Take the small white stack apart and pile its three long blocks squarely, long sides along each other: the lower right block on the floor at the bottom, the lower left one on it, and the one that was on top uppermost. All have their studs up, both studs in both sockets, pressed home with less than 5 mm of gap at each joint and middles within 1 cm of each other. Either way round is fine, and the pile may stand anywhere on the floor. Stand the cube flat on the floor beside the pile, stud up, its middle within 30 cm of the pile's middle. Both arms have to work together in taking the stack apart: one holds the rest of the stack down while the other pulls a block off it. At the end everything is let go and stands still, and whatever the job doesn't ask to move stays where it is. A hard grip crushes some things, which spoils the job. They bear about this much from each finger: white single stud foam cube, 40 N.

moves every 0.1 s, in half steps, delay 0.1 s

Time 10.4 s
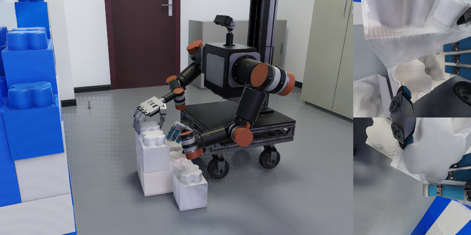C520 R460678697497595530599499513066e493632795 L504698668459590487451491587119e573649613

L490522541
L499528510
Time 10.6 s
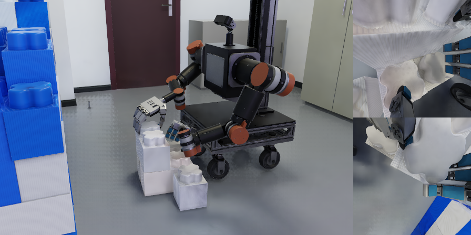C520 R460678697497595530599499513066e493632795 L502700675461591487451492587119e570648617

L500522500
L500514500
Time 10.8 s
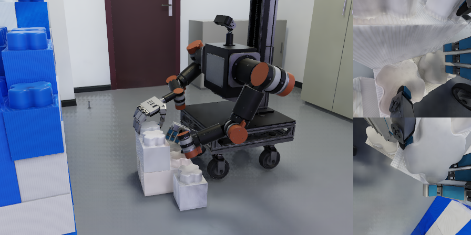C520 R460678697497595530599499513066e493632795 L502703675461591487451492587119e570647618

L500510500
L500510500
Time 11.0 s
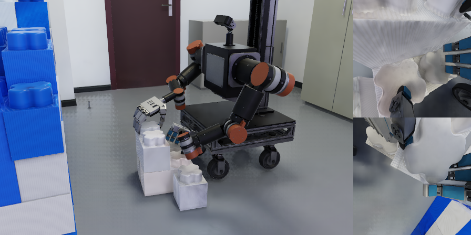C520 R460678697497595530599499513066e493632795 L502704675461591487451492587119e569647618

R500494500 L500506500
R500488500
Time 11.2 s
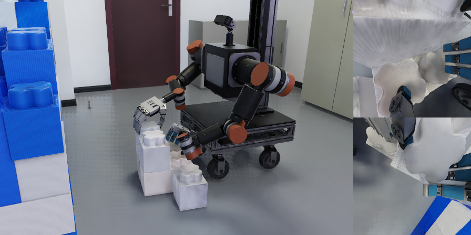C520 R460678697496595531599499513066e493632795 L502704676461591487451491587119e569647618

R500500500 L500500500
R500500500
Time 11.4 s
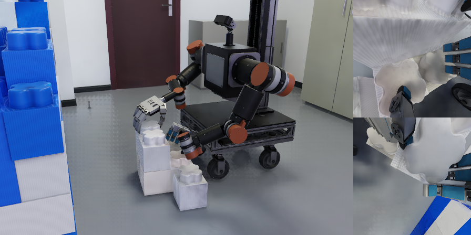C520 R460677697496595531599499513066e493631795 L502703676461591487451491587119e569647618

hold
hold
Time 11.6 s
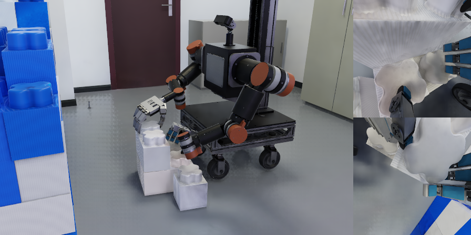C520 R460677697496595531599499513066e493631795 L502703676461591487451492587119e569647618

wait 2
L500502500
L500504500
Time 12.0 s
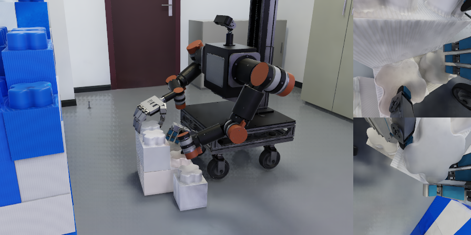C520 R460677697496595531599499513066e493631795 L502704676461591487451492587119e569647618

R500496500
R500490500
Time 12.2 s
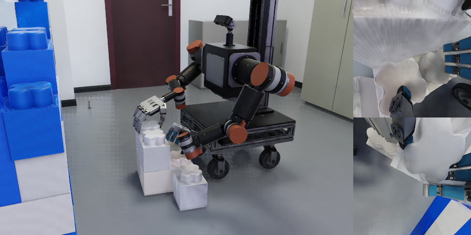C520 R460677697497595531599499513066e493631795 L502704675461591487451492587119e569647618

R500486500
R500484500
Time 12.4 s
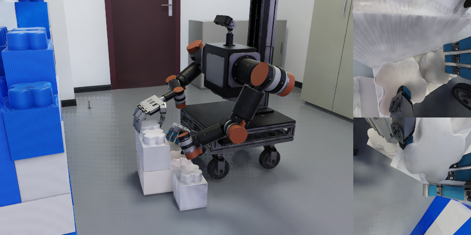C520 R460676697497595531599499513066e493631795 L502704676461591487451492587119e569647618

R500466500
R501450498
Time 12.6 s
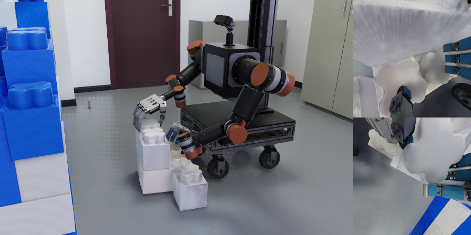C520 R460673697497595531599499513066e492630794 L502704676461591487451492587119e569647618

R501446498
R501444498e498490493
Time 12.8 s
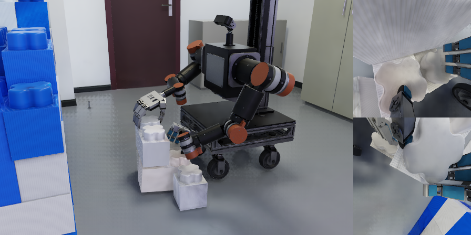C520 R460668697496595531599499513066e491628794 L502704676461591487451492587119e569647618

R501450498e501494492
R503462497
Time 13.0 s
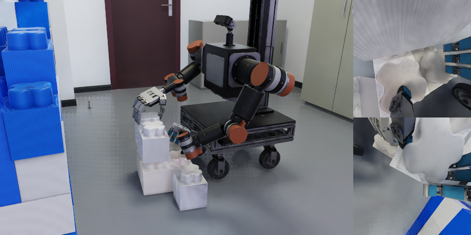C520 R460662697496595531599500513066e490627793 L502704676461591487451492587119e569647618

R501480498
R501494498
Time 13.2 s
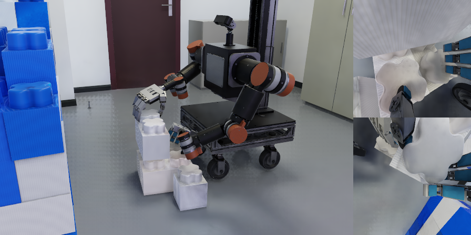C520 R460658697496595531599499513066e490626792 L502704676461591487451492587119e569647618

hold
hold
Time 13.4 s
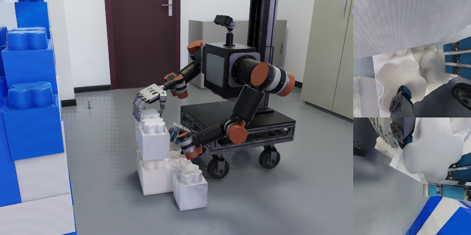C520 R460658697497595531599499513066e490626793 L502704676461591487451492587119e569647618

R491500507
R482500515500498500500
R461498533500494500500
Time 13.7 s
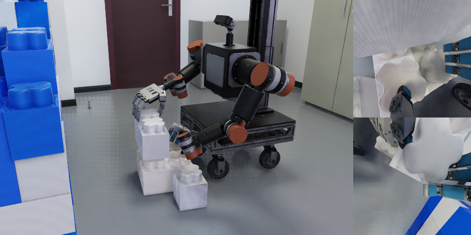C520 R459658698496595530599499514066e489626794 L502704676461591487451492587119e569647618

R441498547500494500500
R423498560500494500500e473514571 L500484500
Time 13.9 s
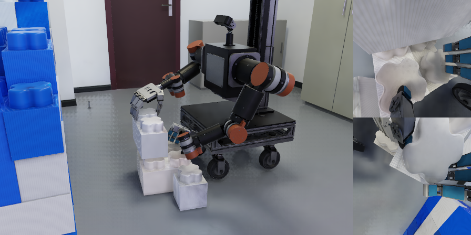C520 R454658702495595530599499517066e486627799 L502704676461591487451492587119e569647618

R417496566500490500500e476516579 L500468500
R416496570500492500500 L499470496
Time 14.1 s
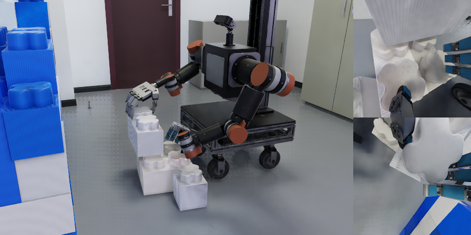C520 R446657708494595530598500520066e483628807 L502701675462591487451492587119e570647618

R416496570500492500500 L499476491
R419496573500490500500 L499486480501500504496
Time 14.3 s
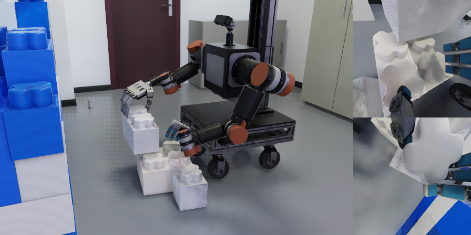C520 R437657716493595530597500524066e480628816 L502698675461591487451492587119e570648617

R424496575500492500500e490498571 L498498470500498506500
R440498580500490500500e497502575 L500504464500498506500
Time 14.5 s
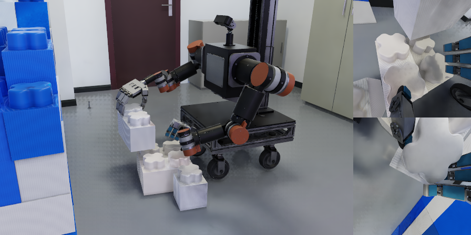C520 R428656723491595530596500528066e477626824 L502697672460591487451491587117e571648615

R456502582499490497500 L500504464500500506500
R470504591500484500500 L498504463498500506500
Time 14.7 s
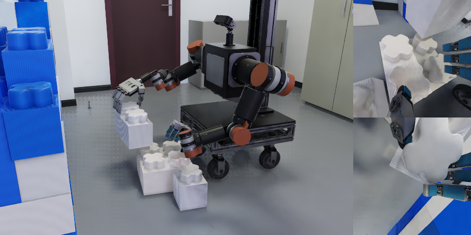C520 R423656732491595530595499532066e477626833 L502698668457589487451490587116e572649613

R485504596500478500500 L498504465498498506500
R498506606501478498500 L498504465500498506500
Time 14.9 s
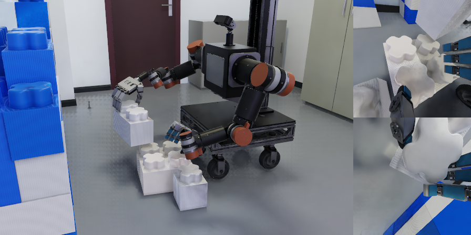C520 R421657741488595528592500540066e477623844 L501698664455588486451489587116e573649611

R507508611500478500500 L498504463500498506500
R512510610500478500500 L501502479
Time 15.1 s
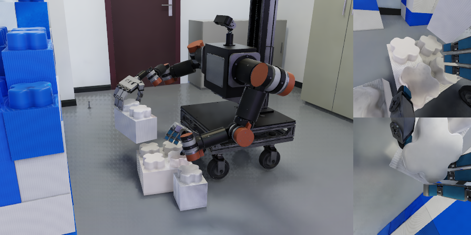C520 R421657752486595527588499548066e477618856 L501698661453587486451488586116e574650609

R515510612501478498500 L501502496
R512516602503478499500
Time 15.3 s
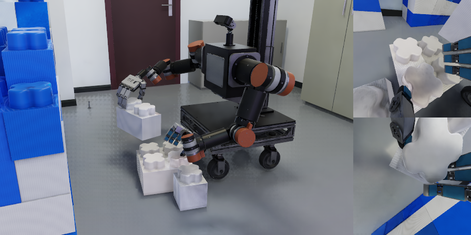C520 R424658764484595525583499556066e480611867 L501699659453587485450488586116e575650608

R509524594502478501500
R505550574504486501500
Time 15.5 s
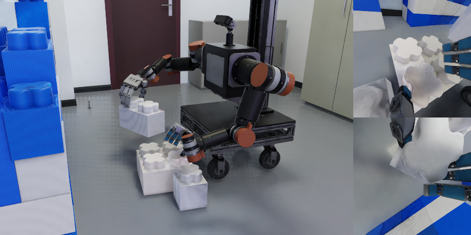C520 R425660774482596524577499564066e482606874 L501699659453587485450488586116e575650609

R504562548500496500500
R506578525e522556497
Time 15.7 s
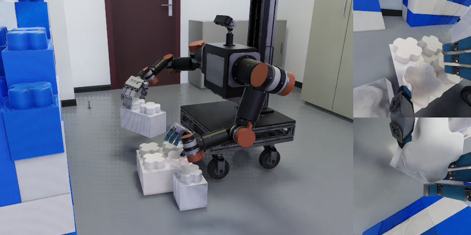C520 R425666781480595524574499567066e485607877 L501699659453587485450488586116e575650609

R504592512e517566483
R506602502
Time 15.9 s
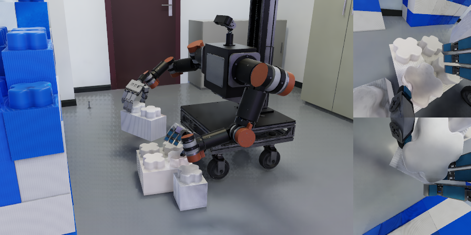C520 R425674783480595523574500567066e487613877 L501699659453587485450488586116e575650609

R504602499
R505600498
